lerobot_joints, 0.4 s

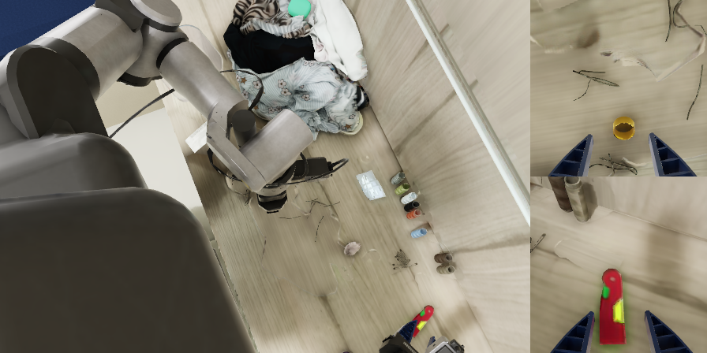R joints 7 -29 8 -106 145 -42 76, 391 -243 38, 66 25 -70, 35 -93 0, 40. L joints -33 45 -58 -118 -137 -89 -147, 242 141 37, 2 -1 -100, -20 -98 0, 43. Camera 157 -24 909, 10 22 -97, 91 -41 0
{"right_j1.pos": 6.8, "right_j2.pos": -29.4, "right_j3.pos": 8.1, "right_j4.pos": -105.7, "right_j5.pos": 144.7, "right_j6.pos": -41.5, "right_j7.pos": 76.0, "right_grip.pos": 39, "left_j1.pos": -33.5, "left_j2.pos": 45.1, "left_j3.pos": -58.1, "left_j4.pos": -117.7, "left_j5.pos": -137.3, "left_j6.pos": -89.3, "left_j7.pos": -147.5, "left_grip.pos": 42}

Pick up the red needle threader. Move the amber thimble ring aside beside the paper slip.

{"right_j1.pos": 6.4, "right_j2.pos": -29.5, "right_j3.pos": 8.6, "right_j4.pos": -104.1, "right_j5.pos": 144.3, "right_j6.pos": -40.3, "right_j7.pos": 75.3, "right_grip.pos": 37, "left_j1.pos": -35.0, "left_j2.pos": 43.5, "left_j3.pos": -59.6, "left_j4.pos": -115.3, "left_j5.pos": -136.6, "left_j6.pos": -89.3, "left_j7.pos": -148.2, "left_grip.pos": 41}
